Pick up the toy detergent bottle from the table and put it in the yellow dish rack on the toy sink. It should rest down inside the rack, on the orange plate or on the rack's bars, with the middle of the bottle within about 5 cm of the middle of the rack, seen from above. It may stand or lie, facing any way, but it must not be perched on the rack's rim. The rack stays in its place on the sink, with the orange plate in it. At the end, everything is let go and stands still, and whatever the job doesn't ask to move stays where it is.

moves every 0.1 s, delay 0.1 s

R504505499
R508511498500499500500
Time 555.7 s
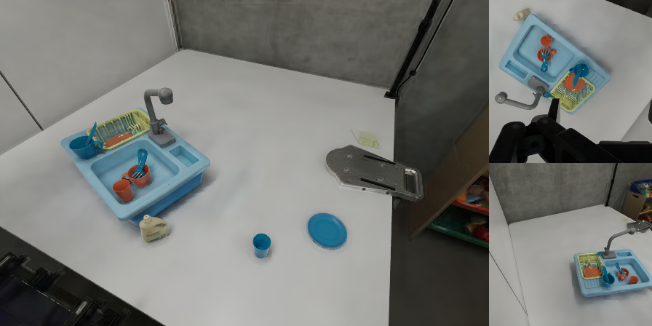C545 R383503330509598518401507510088e385447198

R519526496501497500500
R530538495502494501500
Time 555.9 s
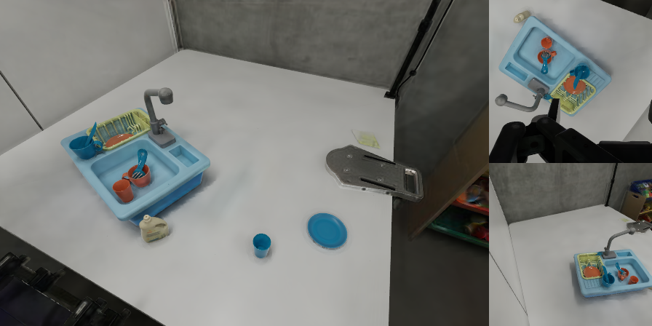C545 R384506329509598517401507510088e385447197

R542553492503491501500
R550563488504488501500
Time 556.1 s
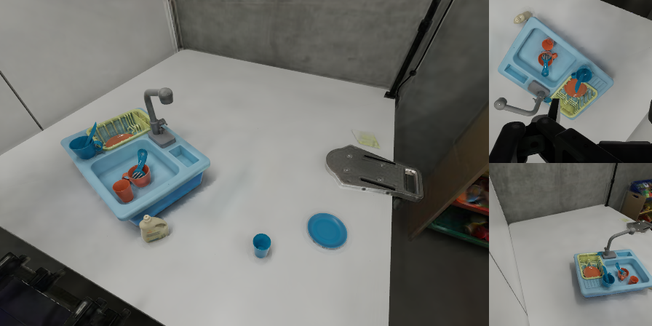C545 R389513329507598517400506507088e386447197

R554568485505486500500
R554570484505484500500
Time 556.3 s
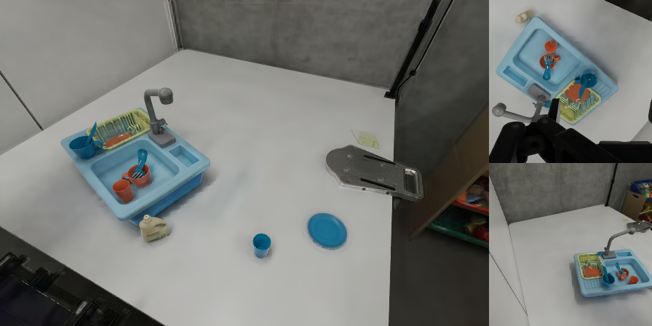C545 R398523328505598518400504502088e387448196

R553570483506482500500
R553569484506481501500
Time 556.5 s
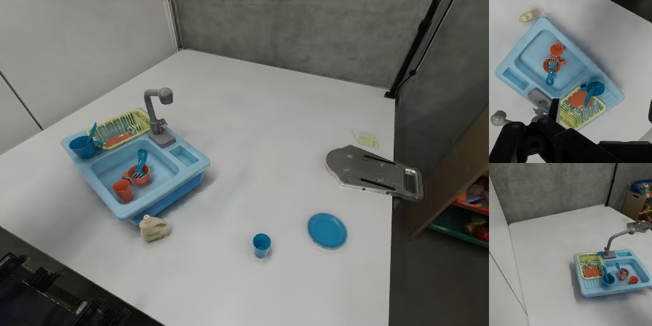C545 R406535326502598520400504494088e389448195

R553569485506481501500
R553570487505481501500
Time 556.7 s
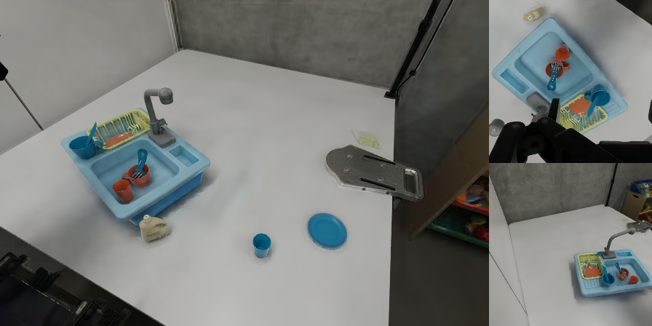C545 R413545323499597523401502485088e391447196

R554571489504481501500
R555573490503481501500
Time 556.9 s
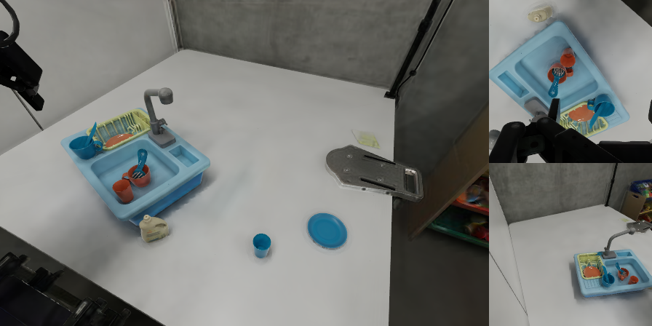C545 R420555321495597525403501477088e395445200

R556575491502482500500
R556576493501483500500
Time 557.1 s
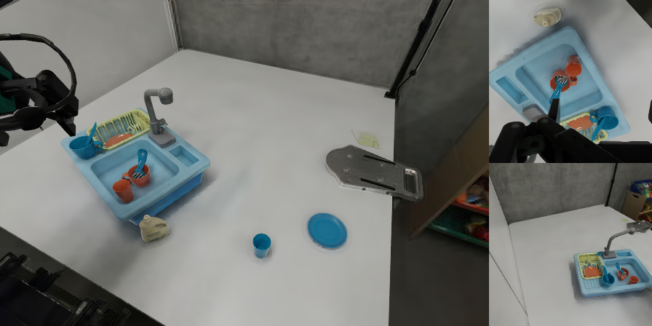C545 R429565319492596526405501468088e400442208

R553579495501484500500
R554581497500486499500
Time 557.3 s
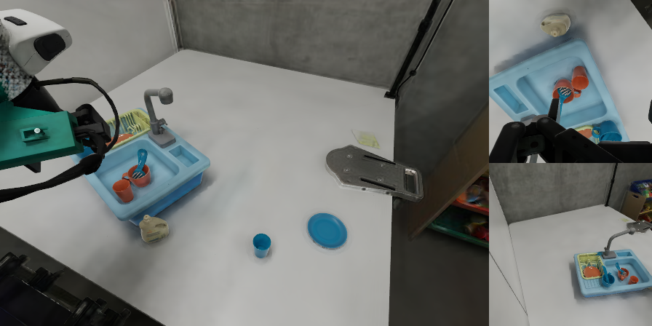C545 R434576317486595528408498461088e408440218

R555580500499488497500e473510676
R558581503499489494500e442531695
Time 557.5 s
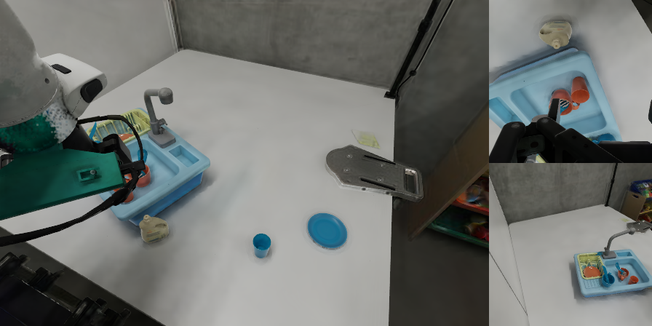C545 R437586315481594527410494458088e413439231

R557577508500491492500e430543691
R553576514501491491500e430556682
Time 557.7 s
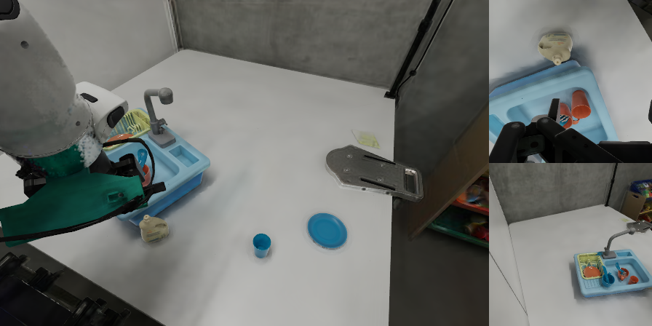C545 R440593312480595524410492457088e411439244

R546568520503492491500e439559658
R537561524503492491500e451560632
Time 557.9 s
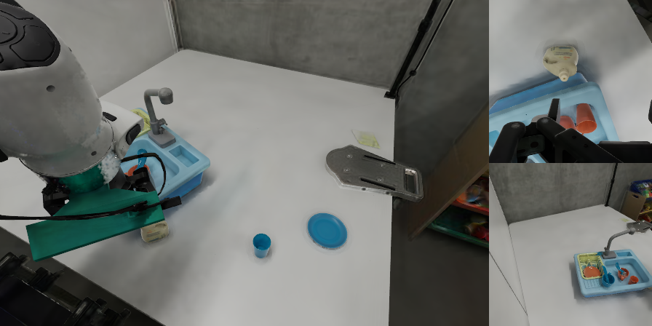C545 R445598313480595525410493456088e405442260

R528549521502493492500e464552599
R520536513500494494500
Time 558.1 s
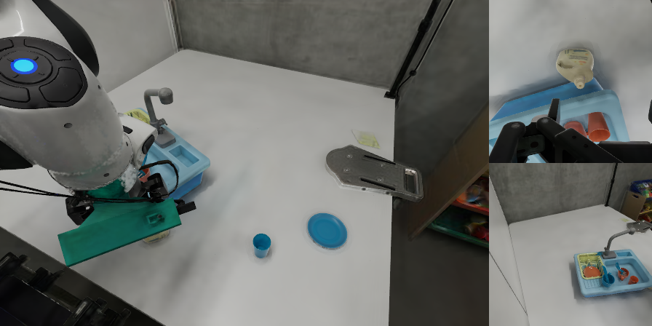C545 R448606316483595526411497454088e399449275

R515520508499496496500
R510507508502498498500
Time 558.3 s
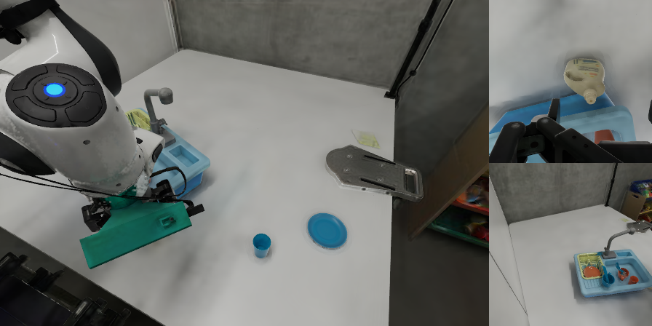C545 R450611315485596523413498452088e395454283

R507499509503499499500
R504497509504499500500
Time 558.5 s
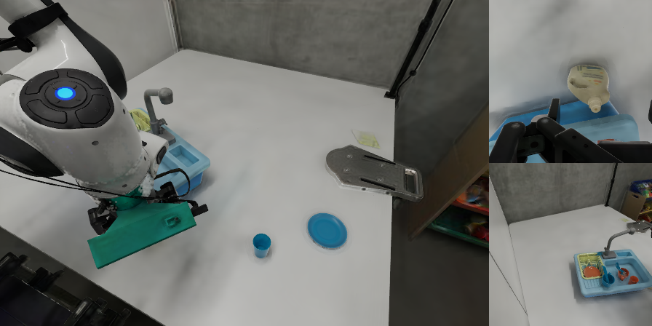C545 R451612316486596523413499451088e395455285

R502497507503499500500
R501498504
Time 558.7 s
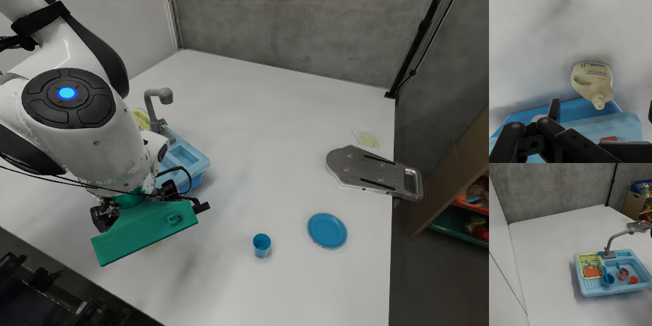C545 R452611317486596524413500451088e395455285

R500499502
hold
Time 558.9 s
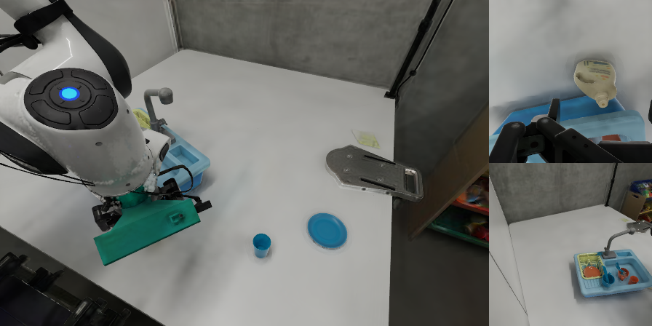C545 R452611318486596525413500450088e395455285

R498499500
R498499500
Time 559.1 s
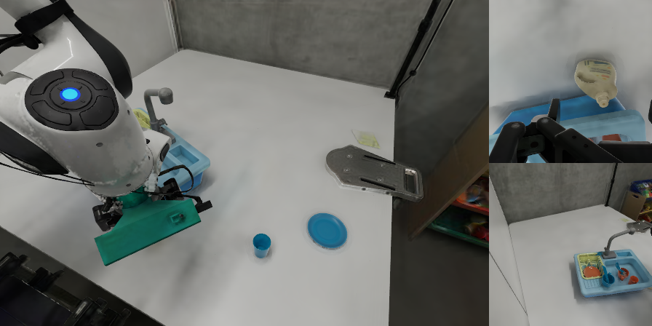C545 R452611318486596525413500450088e395455285

R498499500
R498499500
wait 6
R500500498
R500501498
R499505499
R498510501
R496523506500499500500
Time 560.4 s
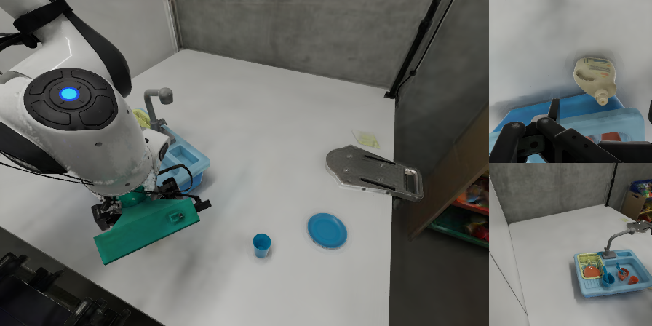C545 R451611318486596526413500450088e396455285

R495536509499498500500
R498545511499497499500
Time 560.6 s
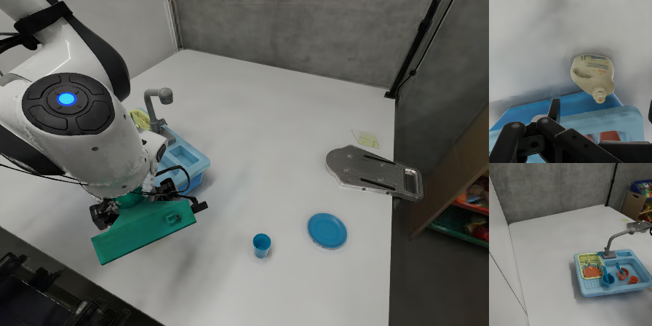C545 R449613320485595527413500451088e395457287

R500552512498497499500
R503550510497498499500
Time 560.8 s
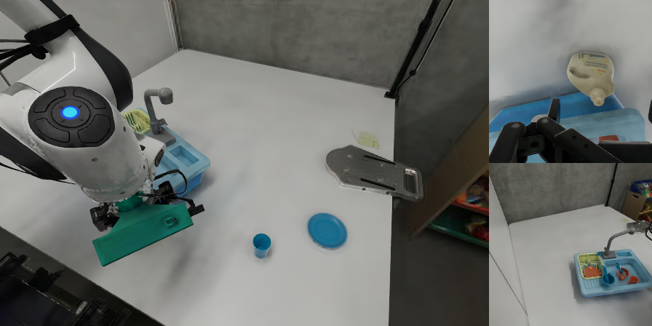C545 R447618321484595527413500450088e395460291

R505547508497498499500
R506537506498498499500
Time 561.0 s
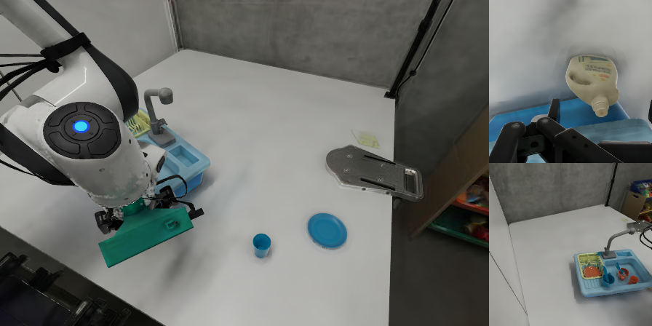C545 R446622322484595526414500450088e394464294

R507529505
R507521503
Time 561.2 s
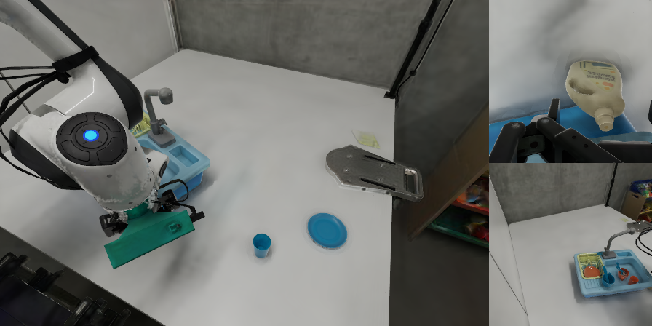C545 R446627323484595525414499449088e394468298

R507515502
R506512502
